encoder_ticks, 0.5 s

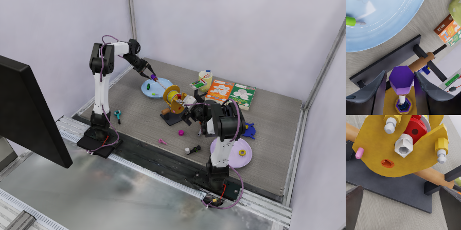R joints 32 84 20 54 -31 -37, 277 -41 133, 42 89 -14, 80 -29 53, 86. L joints 10 114 91 -46 33 -52, 442 268 133, 39 -49 -78, 70 -39 60, 27. Camera -623 -412 1006, 65 33 -69, 45 -89 0
2415,3000,2279,2659,1690,1629,86,2167,3348,3088,1525,2424,1456,27

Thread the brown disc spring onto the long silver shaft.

2415,3000,2279,2659,1690,1629,87,2159,3339,3070,1545,2428,1444,0
